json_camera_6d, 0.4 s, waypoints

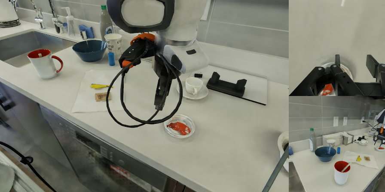R 51 15 498, -7 70 71, 28 -67 69, 50. Camera 399, 0 -78 -63
{"arm": {"position": [0.051, 0.015, 0.498], "rotation": [-0.957, -0.252, 0.147, 0.282, -0.672, 0.685], "gripper": 0.050}}

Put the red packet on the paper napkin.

{"arm": {"position": [0.108, 0.057, 0.454], "rotation": [-0.922, -0.354, 0.160, 0.367, -0.658, 0.658], "gripper": 0.050}}
